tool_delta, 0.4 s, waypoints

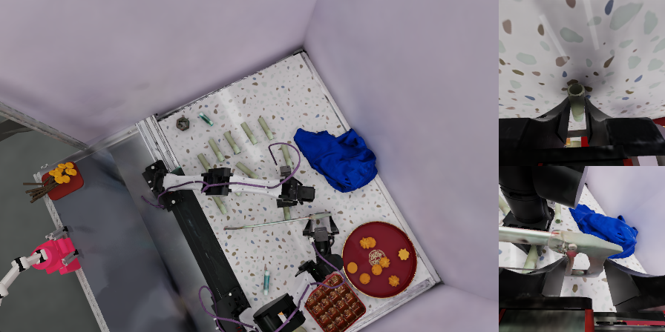R 271 1308 17, -7 12 99, 95 -31 10, 70. L 151 1415 71, 3 100 2, 99 -3 15, 25. Camera 1434, 0 99 16, 100 0 0

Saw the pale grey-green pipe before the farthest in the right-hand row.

R497500501499500501460 L497497505502499500475
